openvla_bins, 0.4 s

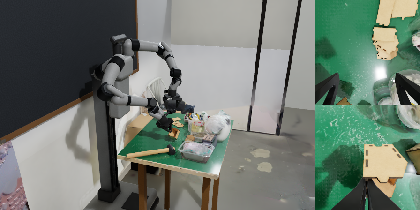R 81 165 1780, 46 72 53, 69 8 -71, 2. L 102 16 1971, -1 94 35, 94 -12 33, 75. Camera 832, 0 -94 -34

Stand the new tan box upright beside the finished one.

131 128 124 91 95 153 0 128 128 128 128 128 128 215
